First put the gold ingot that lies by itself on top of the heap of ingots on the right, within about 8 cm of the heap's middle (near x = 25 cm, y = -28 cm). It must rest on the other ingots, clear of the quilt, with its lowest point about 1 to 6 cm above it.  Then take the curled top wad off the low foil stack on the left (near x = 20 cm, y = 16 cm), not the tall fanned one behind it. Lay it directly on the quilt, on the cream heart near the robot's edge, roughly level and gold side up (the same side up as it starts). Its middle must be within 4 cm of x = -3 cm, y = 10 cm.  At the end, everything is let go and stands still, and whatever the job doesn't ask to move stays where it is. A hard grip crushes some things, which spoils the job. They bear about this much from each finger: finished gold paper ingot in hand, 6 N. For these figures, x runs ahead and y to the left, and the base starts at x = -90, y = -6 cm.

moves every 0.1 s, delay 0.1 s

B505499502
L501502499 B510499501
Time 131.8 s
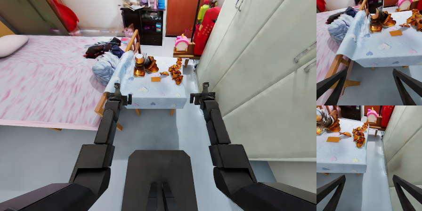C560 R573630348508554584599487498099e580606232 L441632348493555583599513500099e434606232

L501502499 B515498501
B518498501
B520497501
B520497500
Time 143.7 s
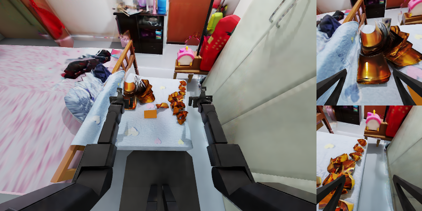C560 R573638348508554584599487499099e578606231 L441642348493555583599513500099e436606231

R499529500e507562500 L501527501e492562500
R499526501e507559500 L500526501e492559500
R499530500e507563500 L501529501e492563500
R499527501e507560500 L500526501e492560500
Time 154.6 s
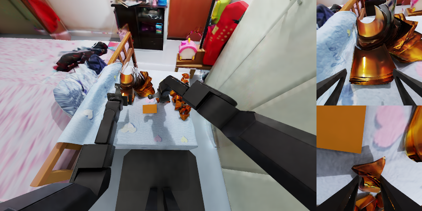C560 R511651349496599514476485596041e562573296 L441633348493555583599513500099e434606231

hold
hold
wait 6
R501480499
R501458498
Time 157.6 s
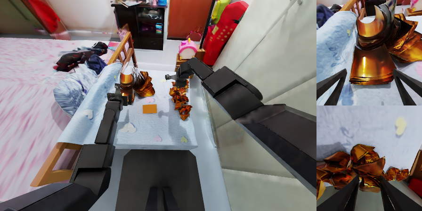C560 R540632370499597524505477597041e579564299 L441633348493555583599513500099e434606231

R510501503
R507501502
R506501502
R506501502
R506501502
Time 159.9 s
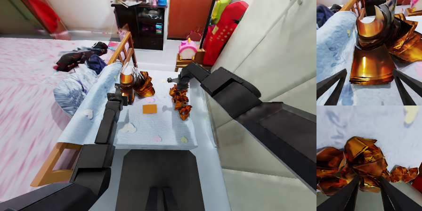C560 R545641371502597523508477597041e577563300 L441633348493555583599513500099e434606231

R494500500
R494501499
R495501499
R497501499
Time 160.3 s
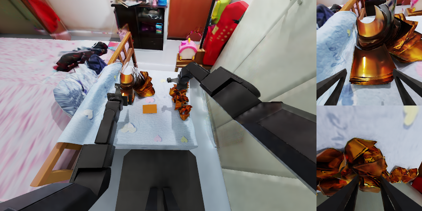C560 R544641371501597523508477597041e576563300 L441633348493555583599513500099e434606231

R498501499
R498501499
R498501499
hold
R499501500500500500516 L509499502495496505481
R499500500500500500516 L517498504489493510481
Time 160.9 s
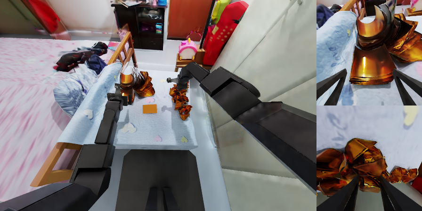C560 R544641371502597523508477597045e576563300 L440634347489557581599516502094e435606232

R499500500500500500509 L534492511490494509470
L538489514491494509481
R499487497 L533495511490493510477
R499473493 L530503509488493510488
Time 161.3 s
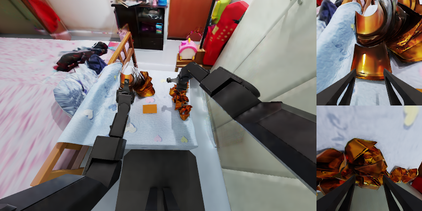C560 R544640371503597523508477597056e577563300 L447631349469566568594534510056e444607241

R498465494502499503500 L531507508487494510486
R507466494503500502500 L530507509487494511493
R514476490503506505500 L531509508487493510489e521488539
R517484486502512509500 L531510508487493510493e521485541
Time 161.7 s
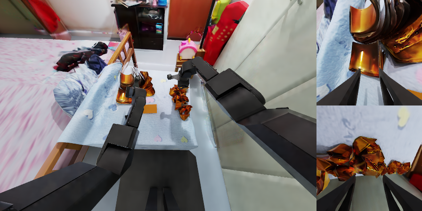C560 R544628367503597523509477597056e583568295 L456632351450570550585551514037e454604253

R524494484501513508500 L520506507492498508500
R524496487502511507500 L513507503496501501500
R520495490502510506500 L504504500
R512495495502506503500 L502504499
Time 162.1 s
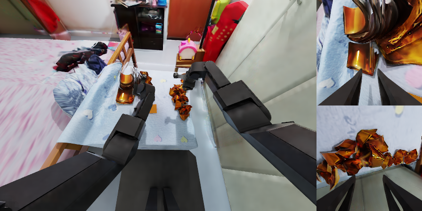C560 R552626360497597523529479593056e591576285 L462633354443570542580558513032e458601262

R510496496501504502500 L502503499
R510496495501505503500 L502503499
R513498495501505503500 L502502500e495499504
R514500494501504502500 L502502500e494499504
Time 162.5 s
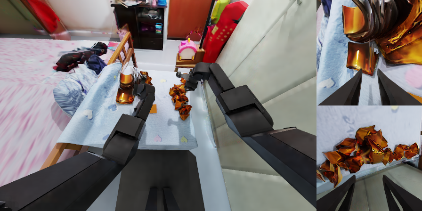C560 R554625359495597524533479592056e593579281 L463633353443571542581558512032e458601262

R512498496501504502500 L498501500
R510497496501504502500 L494500500
R511498496501505502500 L496500500
R510498496501504502500e513499493
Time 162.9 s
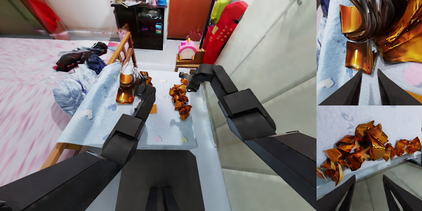C560 R557625357494597525539480590056e595580278 L463634353443571542580559511032e457601262

R508499497e512497497
R509499499
R503498501
R501498500
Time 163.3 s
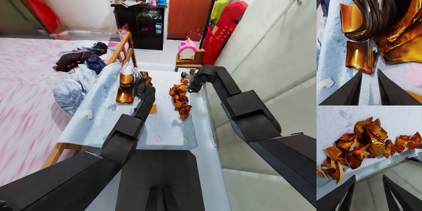C560 R559625356493597525542480589056e598580277 L463634353443571542580559511032e457601262

R501498500
R501498500
R502499500
R503500500
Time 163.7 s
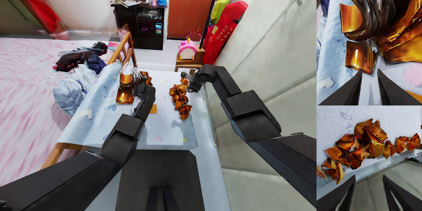C560 R558624356493596525541480589056e598580277 L463634353443571542580558511032e457601263

R502500500
hold
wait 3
L494508505
L488514509
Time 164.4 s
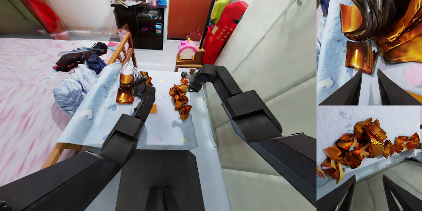C560 R559624356493596526542480589056e598580277 L463635354444571543581558512032e456600263

L484517508
L487514503
L490513501
L492511503
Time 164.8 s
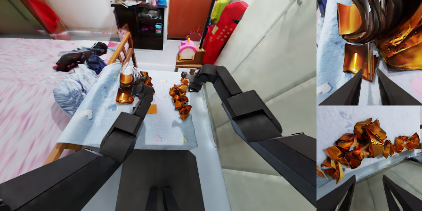C560 R559624356493596526542480589056e598580277 L459638356443570543580558511032e455599265

L491510503e493496509
L491509502e491496509
L491507503
L495508502
